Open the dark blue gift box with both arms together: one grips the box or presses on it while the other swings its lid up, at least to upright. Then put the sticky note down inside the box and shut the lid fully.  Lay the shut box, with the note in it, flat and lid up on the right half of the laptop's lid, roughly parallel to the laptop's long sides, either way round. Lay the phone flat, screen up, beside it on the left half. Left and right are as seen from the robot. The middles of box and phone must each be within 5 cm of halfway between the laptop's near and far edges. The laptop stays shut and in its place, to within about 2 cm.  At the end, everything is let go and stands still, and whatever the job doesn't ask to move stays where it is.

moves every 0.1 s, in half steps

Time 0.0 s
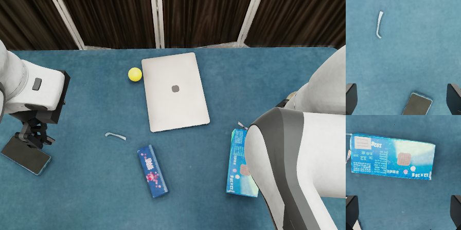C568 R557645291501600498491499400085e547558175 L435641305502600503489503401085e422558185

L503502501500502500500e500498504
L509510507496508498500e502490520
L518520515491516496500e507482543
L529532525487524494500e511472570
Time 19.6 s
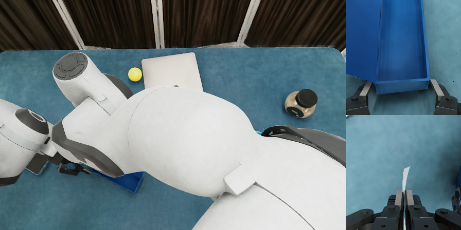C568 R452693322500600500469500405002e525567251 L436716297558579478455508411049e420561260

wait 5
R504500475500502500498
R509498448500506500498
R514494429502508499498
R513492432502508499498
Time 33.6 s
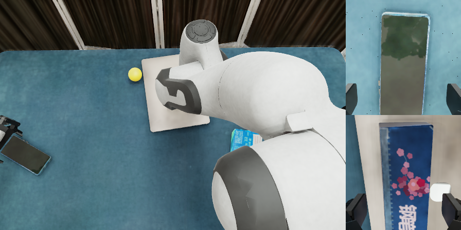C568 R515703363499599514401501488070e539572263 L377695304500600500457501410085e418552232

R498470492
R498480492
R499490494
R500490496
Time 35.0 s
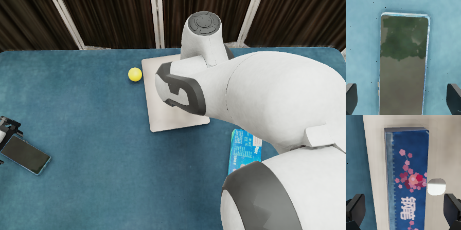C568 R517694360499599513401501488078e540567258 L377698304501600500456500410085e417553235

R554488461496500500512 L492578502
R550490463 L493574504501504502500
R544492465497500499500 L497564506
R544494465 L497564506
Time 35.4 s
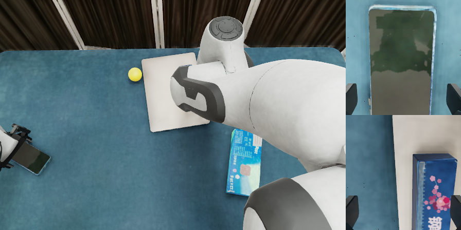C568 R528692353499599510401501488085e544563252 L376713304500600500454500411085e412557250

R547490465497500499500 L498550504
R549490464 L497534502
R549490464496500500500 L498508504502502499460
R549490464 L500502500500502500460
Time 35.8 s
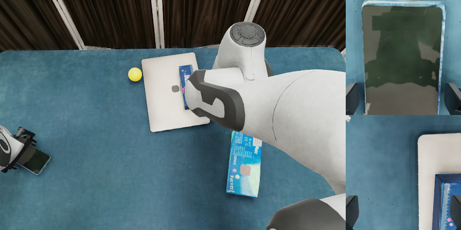C568 R538690346500600508401501488085e547559246 L376719305500600500453500412076e408561257

R547490465 L500500500500500500460
R547490465497500499500 L500500500501500502460
R547492465 L500486500500500500460
R548492467496500500500 L500470500500500500460
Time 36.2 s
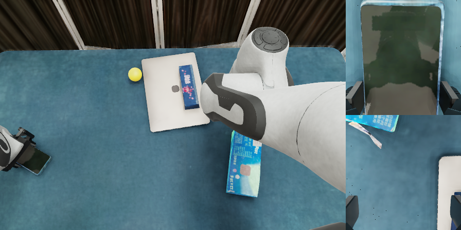C568 R548688339500600506401501488085e550557240 L376718305500600500453501412069e409560255

R540492469 L500442500500500500460
R531492475 L501424497
R526494480 L502422496
R521498485497500499500 L502442496
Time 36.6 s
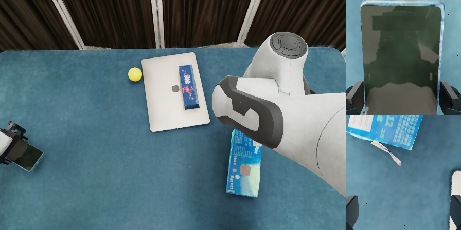C568 R554687334500600505401500488085e551555236 L376704305500600501453501412069e414555243

R527496482 L501474497
R530494480
R532492476
R520496486
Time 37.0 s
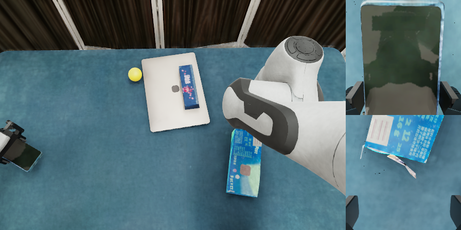C568 R560686330500600504401500488085e553554233 L376703304501600500453500412069e415554240

R511498491497500499500
R512498493
R517496490
R517496493
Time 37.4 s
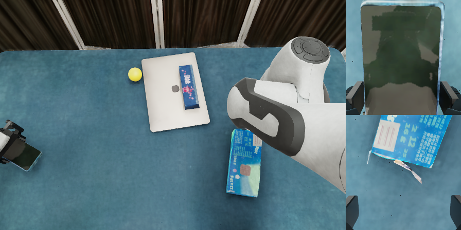C568 R562685328500600503401500489085e553554232 L376703305500600500453501412069e415554240

R513498490
R514498492
R516496491
R510498494
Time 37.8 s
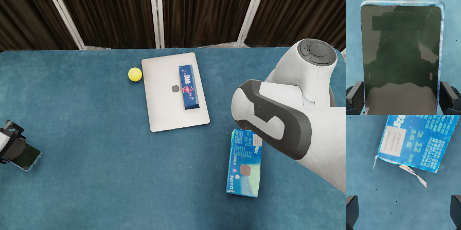C568 R565685326500600503401500489085e553553230 L376702304500600500453501412069e415554240

R504500495
hold
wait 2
L524500514500506500490
L550500526500512500490
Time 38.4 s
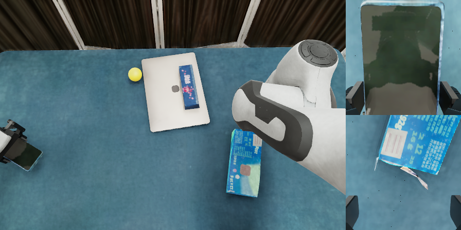C568 R565685326500600503401500488085e553553230 L379702306500600500451500413069e416554240

L568502537500514500490
L564502534500512500490
L555502530500512500490
L556502532500514500490
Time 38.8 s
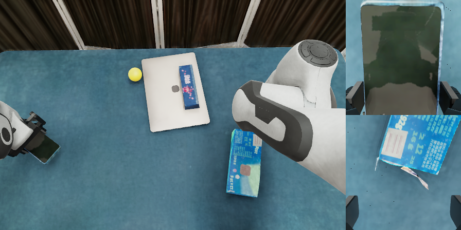C568 R565685326500600503401500488085e553553230 L392702312500600501442501419069e419554242

L560502534500514500490
L560502534500514500490
L557502534500512500490
L557504534498512501490
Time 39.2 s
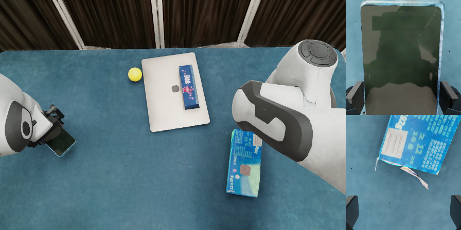C568 R565685326500600503401500488085e553553230 L403702318500600501435501424069e421554244

L560504534498514501490
L560502534500514500490
L560502534499514498490
L558502531499512498490
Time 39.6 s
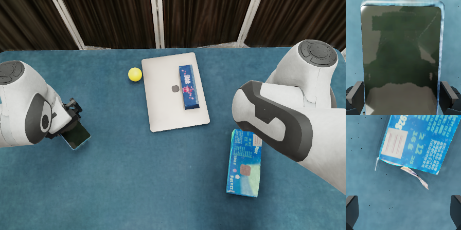C568 R565685326500600503401500488085e553553230 L416702326500600501426500432069e424555248

L560504534499512498490
L563504535500514500490
L560504534498514501490
L560502534498514501490
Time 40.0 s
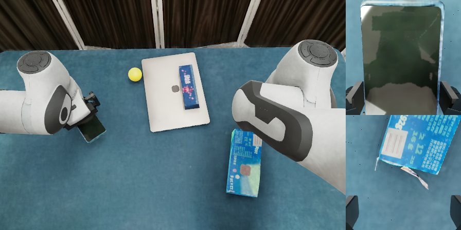C568 R565685326500600503401500488085e553553230 L429702332500600501420500440069e426557252

L560502534497514499490
L560502534499512498490
L560504534499512498490
L559504533500514500490
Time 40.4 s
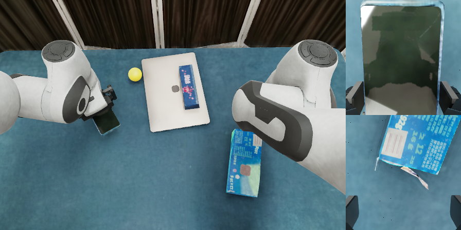C568 R565685326500600503401500488085e553553230 L441702339500600501414501449069e429559257

L560504532498514501490
L561502533498514501490
L561502536497514499490
L560502534499512498490
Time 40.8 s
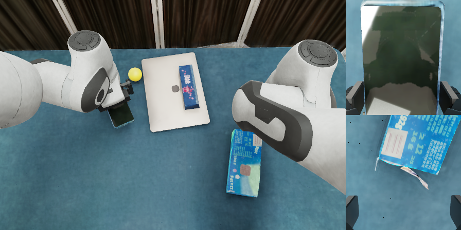C568 R565685326500600503401500488085e553553230 L454702345500600501409500458069e432562262

L560504534499514498490
L561504533500514500490
L561504533498514501490
L560502534498514501490
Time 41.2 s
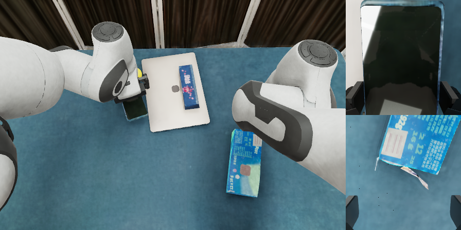C568 R565685326500600503401500488085e553553230 L466703352500600501405500468069e435566267

L560502534497514499490
L561502536499514498490
L561504533499514498490
L561506533500514500490
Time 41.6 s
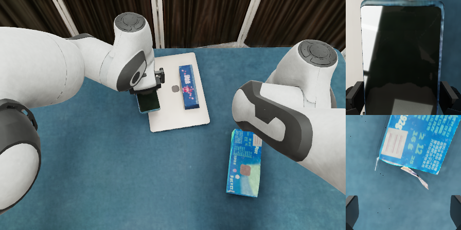C568 R565685326500600503401500488085e553553230 L478703359500600501403500478069e439571272

L558516531498512501490
L555528530498512501490
L536550521497508499490
L520564514
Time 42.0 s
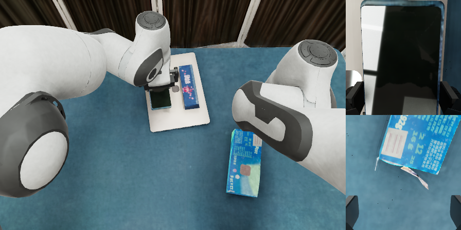C568 R565685326500600503401500488085e553553230 L488709363500600500401500484069e443577278

L504550507
L503526505
L504508502
L503510501
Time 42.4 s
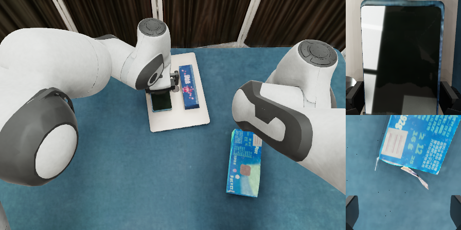C568 R565685326500600503401500488085e553553230 L488715364500600500401500485069e444581281

L500512500500500500516
L503510501500500500516
L503506501500500500516
L503506501499500498510
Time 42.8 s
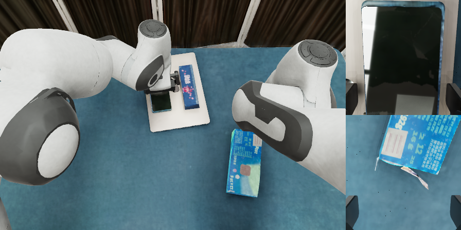C568 R565685326500600503401500488085e553553230 L488715364499600500401500485084e444581281

L501476502
L501448502
L501412497
L500398493
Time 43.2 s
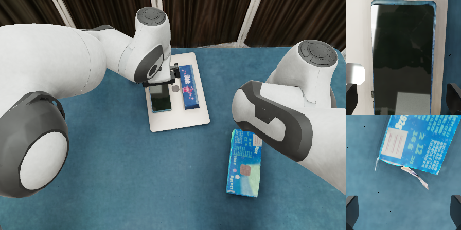C568 R565685326500600503401500488085e553553230 L488703365500600501401500484085e443576277

L502398492
L501398495
L501442495
L500484496
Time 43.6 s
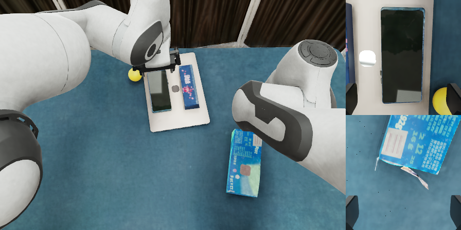C568 R565685326500600503401500488085e553553230 L488685364500600501401500484085e441568269

L502518496
L503512501
hold
hold
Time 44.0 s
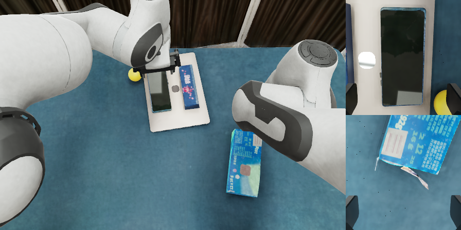C568 R565685326500600503401500488085e553553230 L488687364500600500401500485085e441569270

L501502497
hold
hold
hold
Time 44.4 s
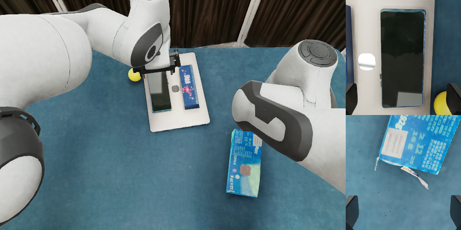C568 R565685326500600503401500488085e553553230 L488687364500600500401500485085e441569270

hold
hold
hold
hold
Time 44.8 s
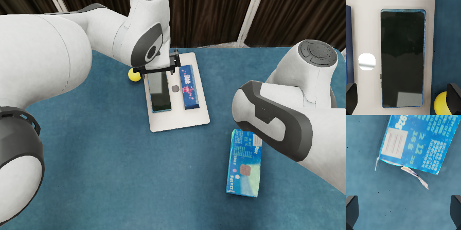C568 R565685326500600503401500488085e553553230 L488687364500600500401500485085e441569270

hold
hold
hold
hold
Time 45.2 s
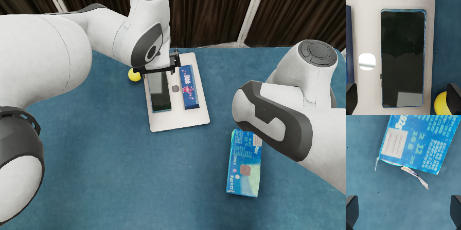C568 R565685326500600503401500488085e553553230 L488687364500600500401500485085e441569270

done
